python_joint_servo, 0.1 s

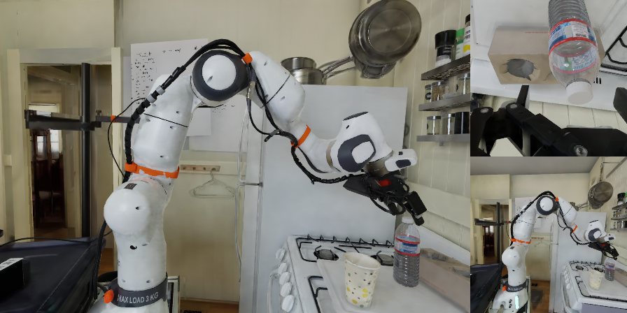R joints -7 15 5 -112 -10 159 11, 735 -24 266, 54 -6 -84, 10 99 0, 87. Camera 90 -614 476, 20 98 -7, 98 -20 4
arm.servo_j([-0.115, 0.256, 0.086, -1.960, -0.169, 2.780, 0.186])
arm.gripper.move(0.087)

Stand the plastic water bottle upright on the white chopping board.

arm.servo_j([-0.114, 0.161, 0.092, -2.008, -0.157, 2.728, 0.184])
arm.gripper.move(0.086)
